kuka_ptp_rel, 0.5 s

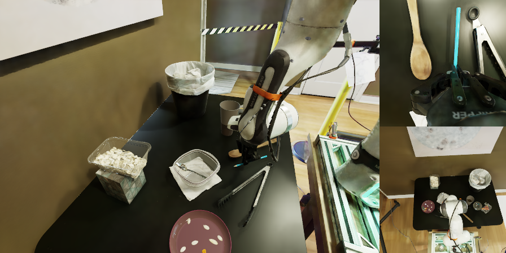R joints 13 25 -6 -153 48 176 -85, 368 -20 36, -2 1 -100, -69 73 2, 6. Camera 364 560 628, 33 -73 -60, -92 -39 -3

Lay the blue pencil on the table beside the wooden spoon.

PTP_REL {A1 -1.60, A2 -0.25, A3 1.11, A4 -0.49, A5 -2.37, A6 0.37, A7 1.81}
GRIP(0.0)
